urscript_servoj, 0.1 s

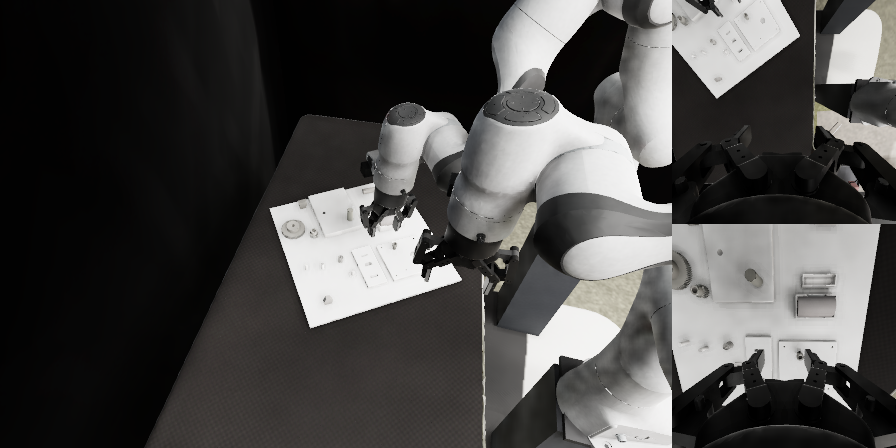R joints 18 16 8 -133 -6 151 41, 483 -19 85, 5 1 -100, -82 -57 -4, 54. L joints 0 -41 1 -154 0 113 45, 329 251 306, 0 -1 -100, -100 -1 0, 85. Camera 407 676 890, 18 -63 -75, -96 -27 0
servoj([0.3064, 0.2784, 0.1356, -2.3176, -0.1072, 2.6374, 0.7075]) # right
rq_move(93) # right
servoj([0.0021, -0.7192, 0.0088, -2.6813, -0.0058, 1.9658, 0.7832]) # left
rq_move(0) # left

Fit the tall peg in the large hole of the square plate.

servoj([0.2385, 0.3022, 0.1360, -2.2308, -0.0699, 2.5408, 0.5980]) # right
